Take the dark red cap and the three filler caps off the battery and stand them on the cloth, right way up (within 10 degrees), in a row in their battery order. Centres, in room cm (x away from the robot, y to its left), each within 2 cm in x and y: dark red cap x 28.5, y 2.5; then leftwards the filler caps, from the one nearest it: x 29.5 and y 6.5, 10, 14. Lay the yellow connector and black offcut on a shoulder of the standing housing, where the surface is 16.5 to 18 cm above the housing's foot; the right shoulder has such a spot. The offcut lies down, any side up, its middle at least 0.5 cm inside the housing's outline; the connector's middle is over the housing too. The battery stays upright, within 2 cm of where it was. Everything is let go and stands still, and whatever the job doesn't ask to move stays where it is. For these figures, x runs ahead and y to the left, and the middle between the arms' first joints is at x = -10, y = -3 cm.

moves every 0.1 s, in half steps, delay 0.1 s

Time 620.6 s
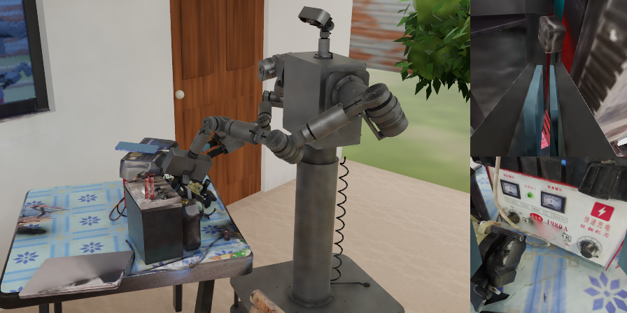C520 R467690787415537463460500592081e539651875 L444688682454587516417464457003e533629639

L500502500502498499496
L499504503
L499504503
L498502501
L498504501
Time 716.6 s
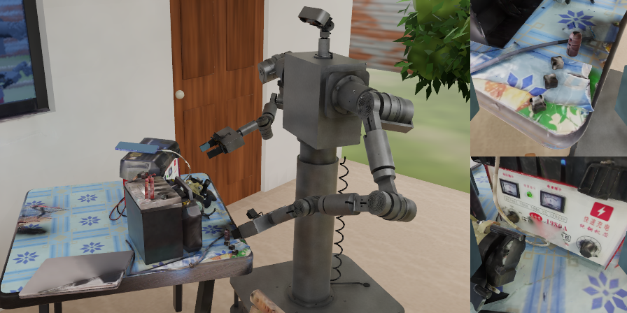C520 R466690787415538464461499592082e548654873 L507710648444557560573499569081e597649569

done
